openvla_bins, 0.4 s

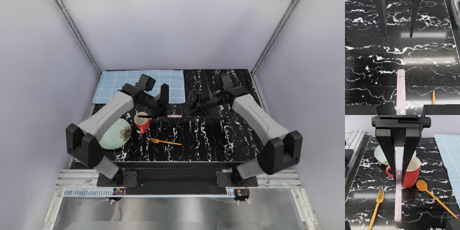R 95 -16 757, -89 23 39, 0 -86 51, 33. L -36 1 780, 75 34 57, 0 86 -51, 9. Camera 853, -1 -51 -86

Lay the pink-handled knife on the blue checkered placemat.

128 128 128 128 128 128 118 128 128 128 128 128 128 0
